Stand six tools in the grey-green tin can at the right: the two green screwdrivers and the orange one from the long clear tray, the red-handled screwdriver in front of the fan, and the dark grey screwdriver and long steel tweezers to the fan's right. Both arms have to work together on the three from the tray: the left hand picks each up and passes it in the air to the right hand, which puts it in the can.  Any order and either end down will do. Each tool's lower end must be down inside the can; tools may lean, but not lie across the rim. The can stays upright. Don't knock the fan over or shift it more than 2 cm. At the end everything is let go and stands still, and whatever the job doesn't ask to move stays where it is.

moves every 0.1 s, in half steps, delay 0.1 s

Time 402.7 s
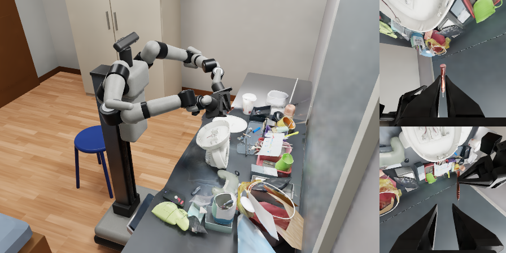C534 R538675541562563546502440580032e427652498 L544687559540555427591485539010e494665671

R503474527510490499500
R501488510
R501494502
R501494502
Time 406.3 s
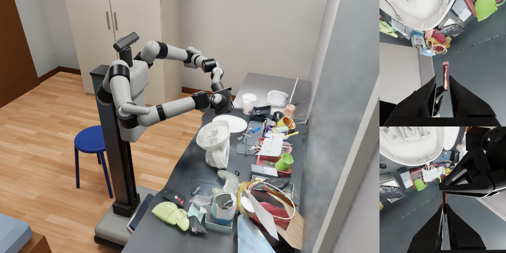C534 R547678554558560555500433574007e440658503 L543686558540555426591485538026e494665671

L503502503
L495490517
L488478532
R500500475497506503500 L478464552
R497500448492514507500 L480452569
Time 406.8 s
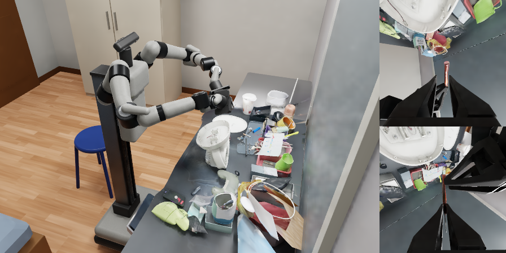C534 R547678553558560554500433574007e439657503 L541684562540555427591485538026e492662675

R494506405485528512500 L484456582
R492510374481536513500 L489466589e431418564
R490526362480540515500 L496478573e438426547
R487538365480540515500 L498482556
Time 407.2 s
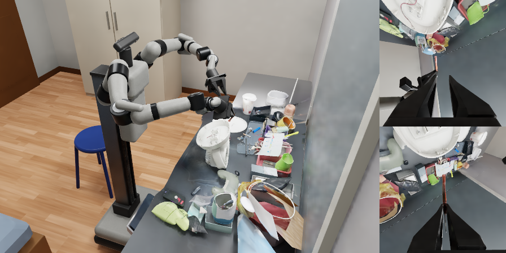C534 R546680535562569537519441578007e434653501 L538676578541554427591485539026e482650687

R486554376481540517500 L495486523
R485562378481540517500 L494494506
R484568381480540515500e482518491 L497496499
R484574381478538516500e488524491 L497496497
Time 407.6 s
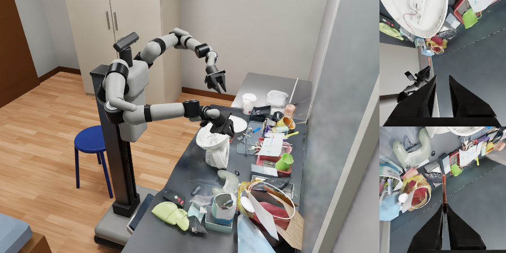C534 R544691511560579511547455576007e430651500 L538675583541555427591484539026e477644690

R480580382481538517500 L497494497
R483576385481538517500 L497494499e494484496
R484572389481538517500 L497496499e492480496
R486572399483536517500 L503496501
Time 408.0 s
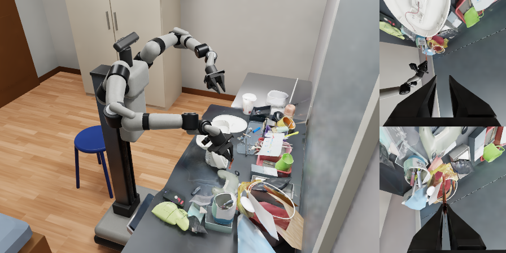C534 R541705487550585483570471565007e429655499 L536675582540555426591485538026e476643690

R489558427487526511500 L510494503
R493542450490520508500
R496522476494510506500
R500508494
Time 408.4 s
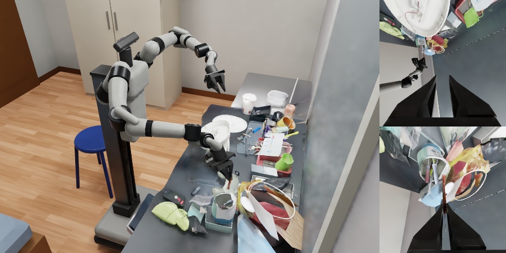C534 R540715473539586468583482553007e432659500 L537674582540555427591485539026e476642690

hold
hold
R496500495
R497500497
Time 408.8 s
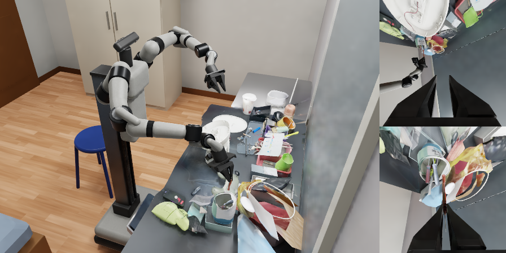C534 R540715473539586468583482553007e433660500 L537674582540555427591484539026e476642690

hold
hold
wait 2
R499508496494500508500
R499516496491500516500
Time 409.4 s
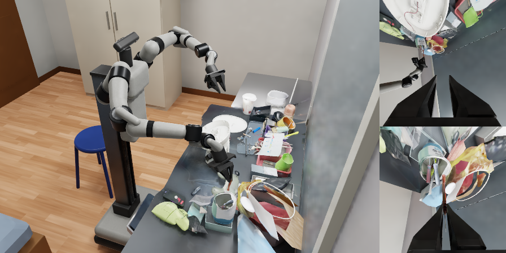C534 R539716472537587467583485553007e434660500 L537674582540555427591485539026e476642690

R504524501486500522500
R506526506484498527500
R506528506485498529500
R508530506484498527500
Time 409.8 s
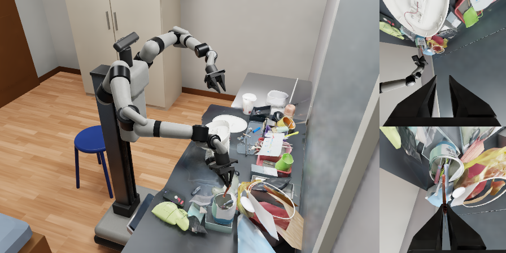C534 R538721470521588457585505553007e441661504 L537674582540555427591485539026e476642690

R505550509489498517500
R501568515496498508500
R491582512
R486588509
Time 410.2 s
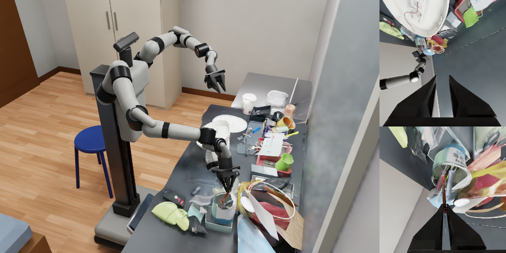C534 R538730471512586450583519553007e447665508 L537674582540555427591485539026e476642690

R491568510
R497550510
R501538508
R500534506
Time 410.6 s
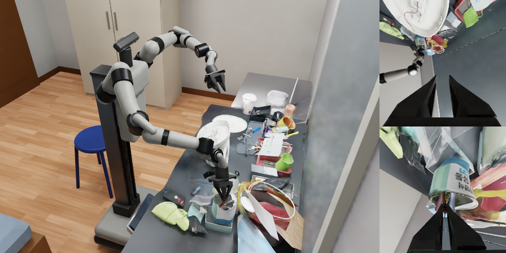C534 R536742471511586450583520553007e447670508 L537674582540555427591485539026e476642690

R500526506502500499514
R500514506502500499513
R505504507501500497509
R504502505
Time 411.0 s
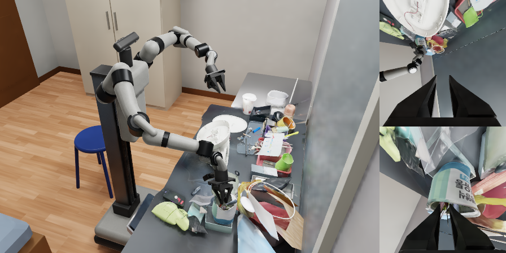C534 R535746472511586450583520552019e447672508 L537674582540555427591485539026e476642690

R504502505
R503502503
R503502503
hold
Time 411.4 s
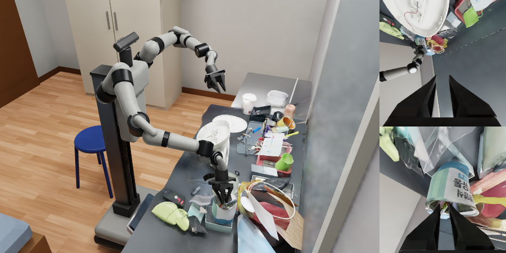C534 R536746472511586450583519552019e447672508 L537674582540555427591485539026e476642690

hold
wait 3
R497480510
R495460521
R488428534
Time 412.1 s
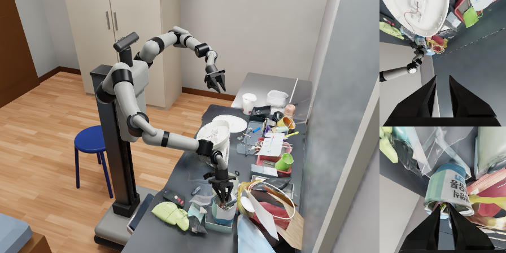C534 R536745475512587452583518553019e446671508 L537674582540555427591485539026e476642690

R485402535
R484396546
R482404551
R480432541
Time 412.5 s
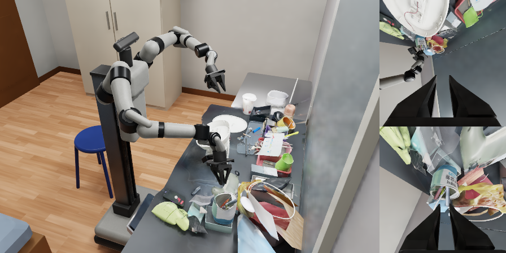C534 R534728486512587452583518553019e440664504 L537674582540555427591485539026e476642690

R486452526
R489476506
R493492498
R494498496
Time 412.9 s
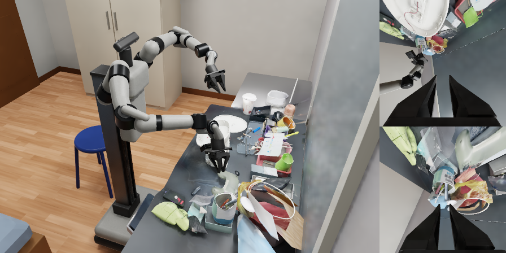C534 R532721491513586451583518553019e437659502 L537674582540555427591485539026e476642690

R494496496
R497496497
hold
hold
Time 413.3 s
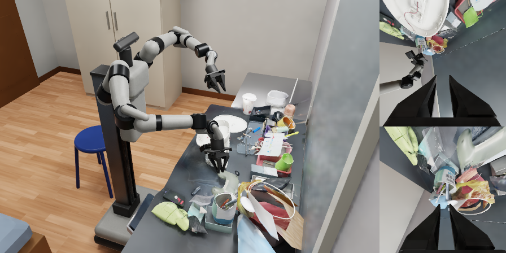C534 R531720491512586451583519553019e437659502 L537674582540555427591485539026e476642690

hold
hold
hold
hold
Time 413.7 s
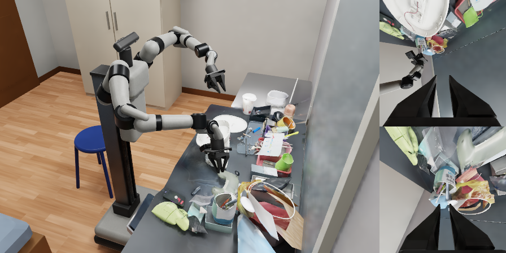C534 R531720491512586451583519553019e437659502 L537674582540555427591485539026e476642690

hold
hold
hold
hold
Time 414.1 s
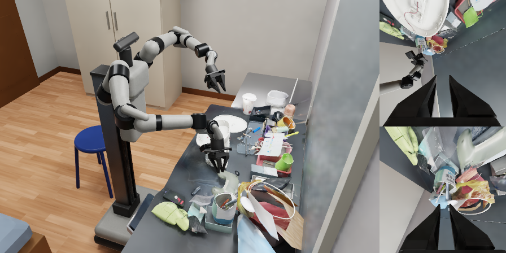C534 R531720491512586451583519553019e437659502 L537674582540555427591485539026e476642690

hold
hold
hold
hold
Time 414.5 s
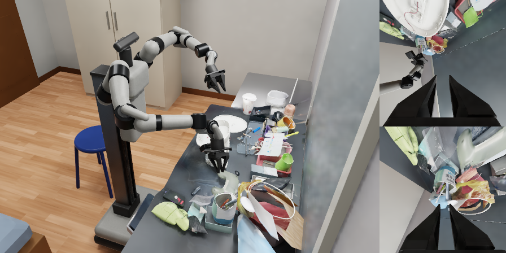C534 R531720491512586451583519553019e437659502 L537674582540555427591485539026e476642690

done
